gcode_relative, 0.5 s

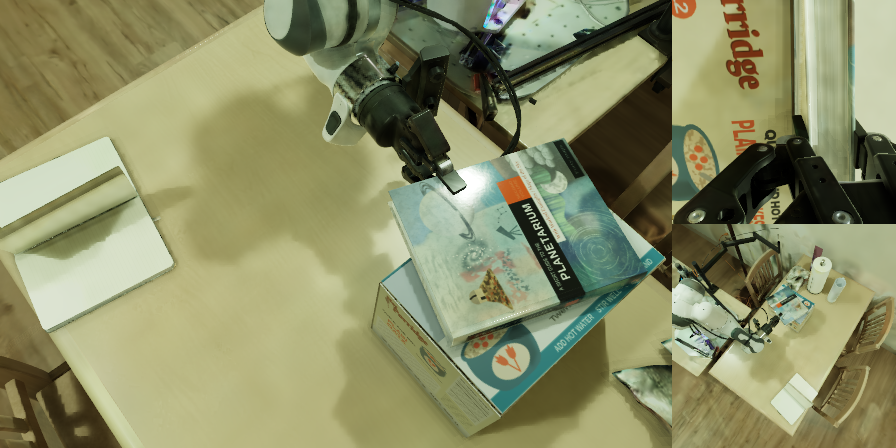R 440 335 205, 17 99 2, 1 -3 100, 30. Camera 791 509 833, -30 -34 -89, -75 66 0

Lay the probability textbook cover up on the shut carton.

G91 G1 X0.1 Y-0.1 Z0.1 A-0.1 B0.1 C-0.1 S0.2
